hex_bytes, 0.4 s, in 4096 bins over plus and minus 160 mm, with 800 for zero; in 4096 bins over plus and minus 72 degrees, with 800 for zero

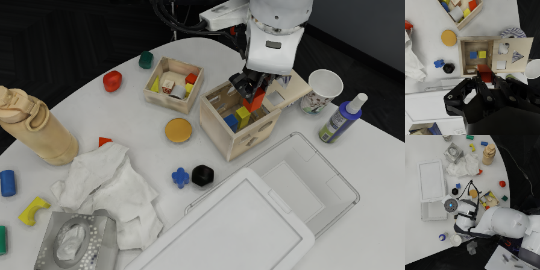R 113 491 345, 1 100 2, 85 -2 53, 29. Camera 704, 0 89 45, 100 0 0

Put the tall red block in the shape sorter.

7FE7FA80A8047FF800FFF
